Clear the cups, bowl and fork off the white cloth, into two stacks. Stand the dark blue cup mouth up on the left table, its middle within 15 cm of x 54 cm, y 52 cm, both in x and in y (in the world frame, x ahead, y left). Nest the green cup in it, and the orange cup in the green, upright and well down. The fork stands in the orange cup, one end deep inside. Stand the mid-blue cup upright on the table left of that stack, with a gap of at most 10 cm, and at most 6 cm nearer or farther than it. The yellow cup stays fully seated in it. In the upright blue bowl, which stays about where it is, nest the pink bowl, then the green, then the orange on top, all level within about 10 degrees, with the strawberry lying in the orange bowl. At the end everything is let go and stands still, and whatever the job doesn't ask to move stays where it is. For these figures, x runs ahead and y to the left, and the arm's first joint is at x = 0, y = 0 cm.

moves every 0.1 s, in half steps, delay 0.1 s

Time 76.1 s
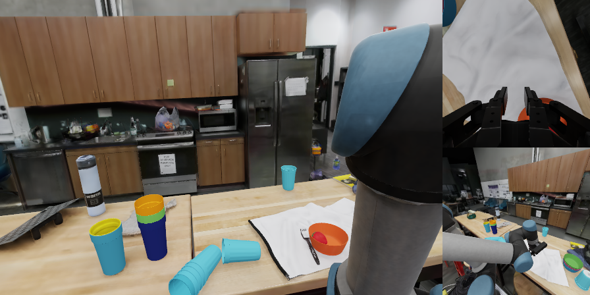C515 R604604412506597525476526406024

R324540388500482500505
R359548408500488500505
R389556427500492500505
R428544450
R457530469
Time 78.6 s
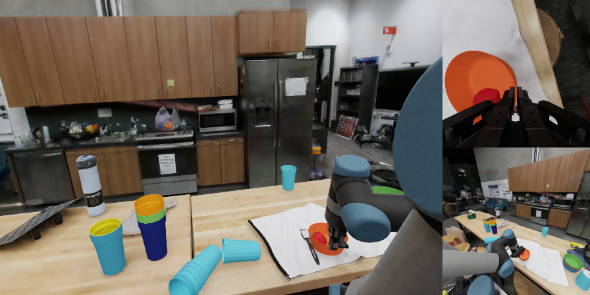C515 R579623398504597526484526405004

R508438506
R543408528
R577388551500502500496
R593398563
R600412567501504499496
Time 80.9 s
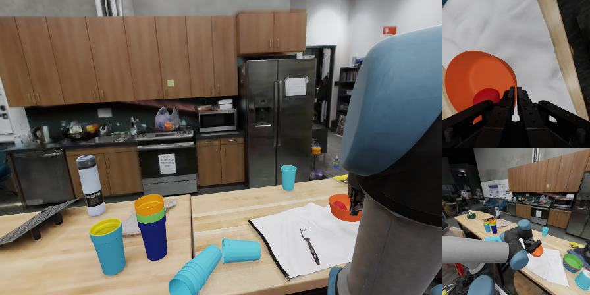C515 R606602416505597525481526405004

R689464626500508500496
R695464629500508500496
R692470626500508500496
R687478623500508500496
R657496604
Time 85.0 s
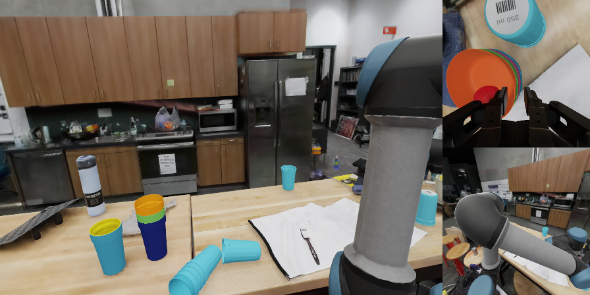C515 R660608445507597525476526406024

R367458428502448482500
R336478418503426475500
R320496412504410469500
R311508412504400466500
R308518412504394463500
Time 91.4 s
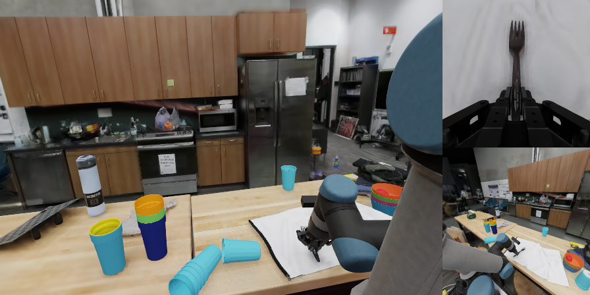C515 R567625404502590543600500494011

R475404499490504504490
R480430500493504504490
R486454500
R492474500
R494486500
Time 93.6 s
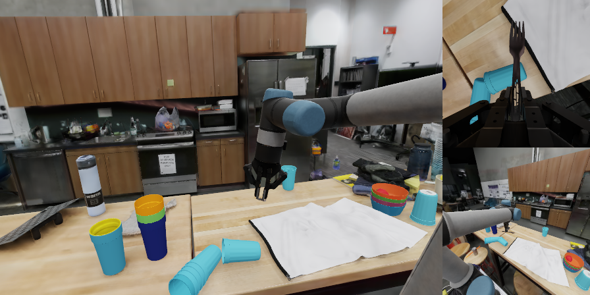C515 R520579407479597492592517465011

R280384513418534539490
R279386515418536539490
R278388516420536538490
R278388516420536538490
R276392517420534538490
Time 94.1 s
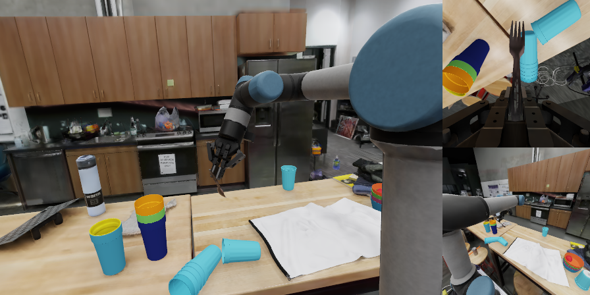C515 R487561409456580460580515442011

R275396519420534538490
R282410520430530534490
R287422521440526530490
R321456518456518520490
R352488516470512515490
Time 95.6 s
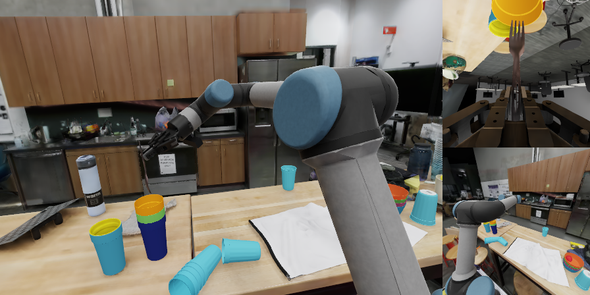C515 R441548413432546442565501424011

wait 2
R499530496
R496558493
R493596490
R490624487
R489644488
R488656487
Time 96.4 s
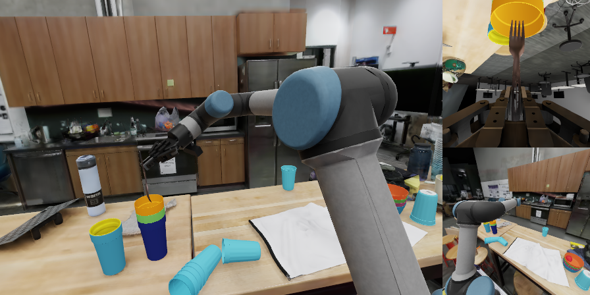C515 R440559413432546442565502424011

R490650487
R492642488
R495618491
R499600493
R500570494
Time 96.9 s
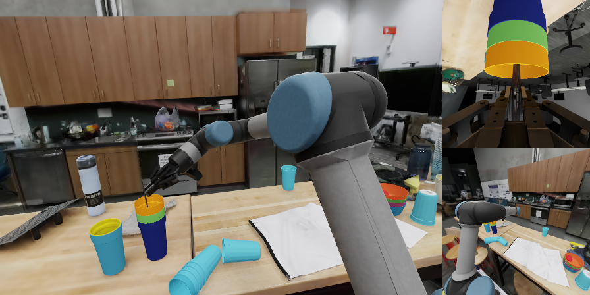C515 R439578412432546442565502424011

R502546496
R500526497499500499514
R500514497499500499511
R500508497499500499511
R500502497500500500511
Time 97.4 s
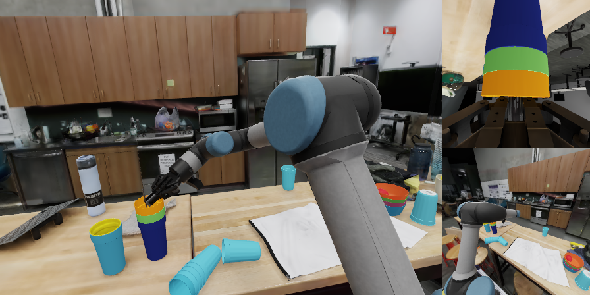C515 R439585411432546442565501424011

R500498497500500500510
R500496500
R500496500
R500496500
R500496500
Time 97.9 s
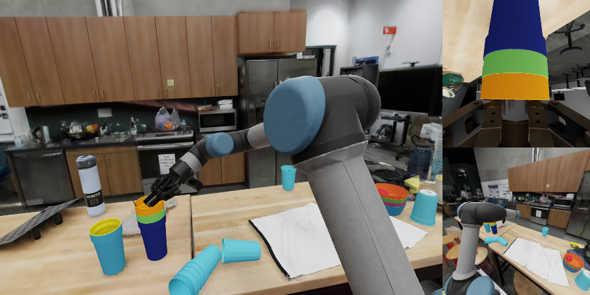C515 R439586411432546442565501424022

R500496500
R510474507
R518454516
R531430526500500500504
R540410536
R551390545503500500520
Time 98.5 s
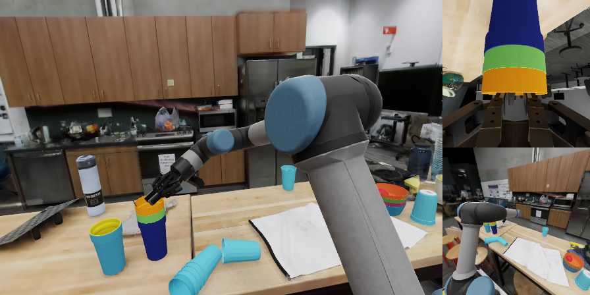C515 R441582413433545442565500424022

R558376552503500500520
R557380551503500500527
R553388546501500501525
R540416533501500501519
R526440522503500503509
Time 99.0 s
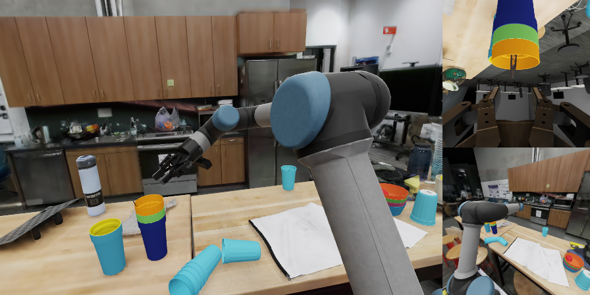C515 R448568419433546442565500424044

R517460512503500503505
R510472507
R506478503
R503482503
R503484503
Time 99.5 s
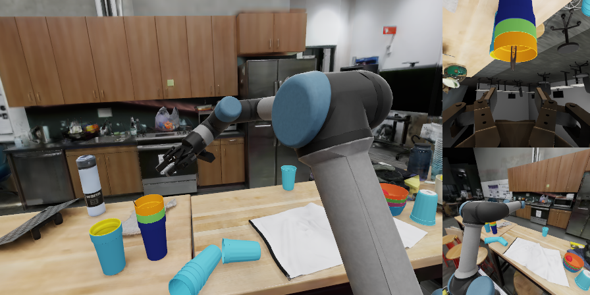C515 R451563421433545442565500424051

R501488501
R501494501
hold
hold
hold
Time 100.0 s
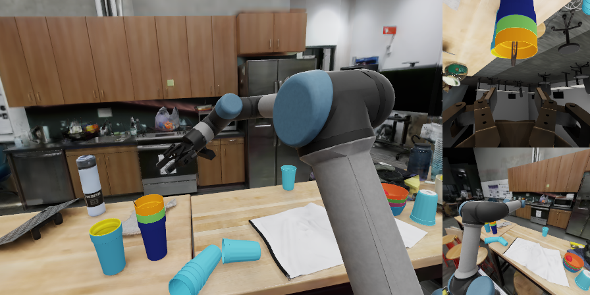C515 R451561421432546442565502424051

hold
hold
hold
hold
hold
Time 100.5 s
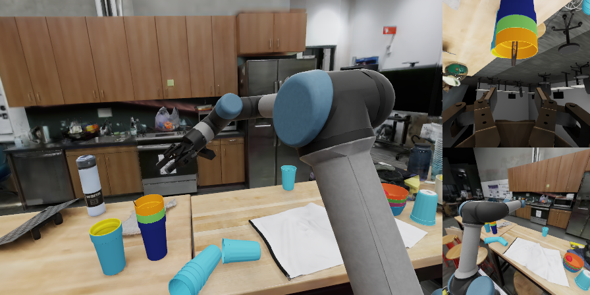C515 R451561421432546442565502424051

hold
hold
hold
hold
hold
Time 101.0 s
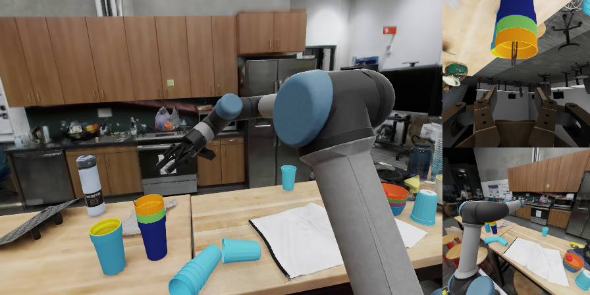C515 R451562421432546442565502424051

hold
hold
hold
hold
hold
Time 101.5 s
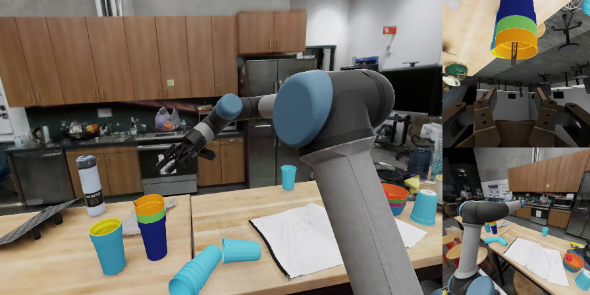C515 R451562421432546442565501424051

done
